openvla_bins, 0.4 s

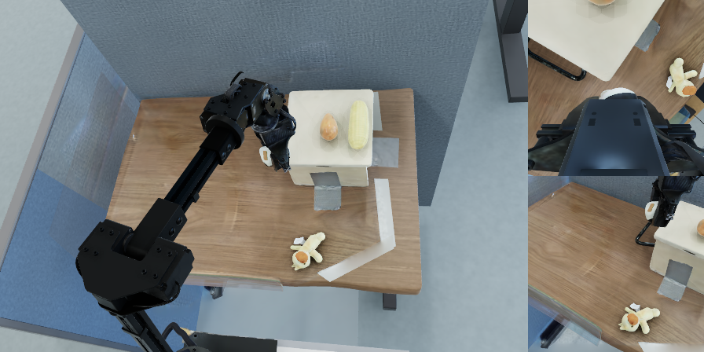R 18 -35 713, 21 44 88, 42 77 -48, 34. Camera 767, -21 -44 -87

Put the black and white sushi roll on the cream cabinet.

141 98 138 134 142 156 94
